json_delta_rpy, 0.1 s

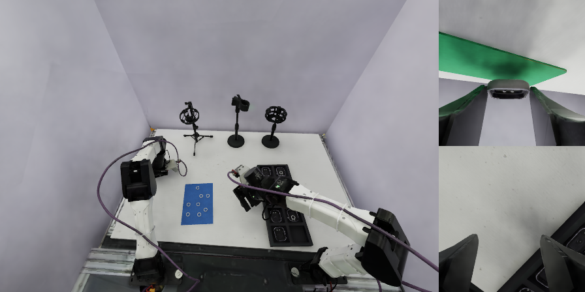R 249 -60 119, 42 34 -84, 64 -77 0, 63. L 426 437 33, -10 31 -94, -95 -32 0, 43. Camera -77 43 832, 66 2 -75, 0 -100 -3

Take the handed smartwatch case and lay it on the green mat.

{"right": {"grip": 0.73}, "left": {"position": {"x": -1.5, "y": -0.2, "z": -0.7}, "rotation": {"roll": 0.0, "pitch": 0.4, "yaw": -0.1}, "grip": 0.00}}
